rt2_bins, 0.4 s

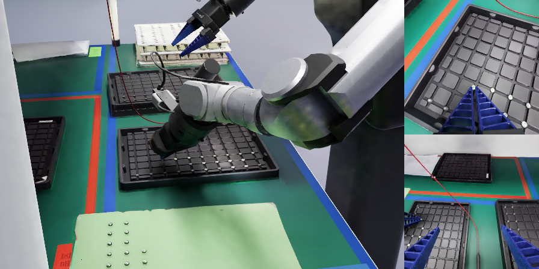R 328 -386 230, 81 11 -58, 12 -99 -2, 103. L 394 -152 39, 32 -63 -71, -89 -45 0, 7. Camera 467 914 616, -14 -89 -44, -99 15 0

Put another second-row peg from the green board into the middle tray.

0 128 128 128 128 128 128 0 126 121 124 128 128 128 255
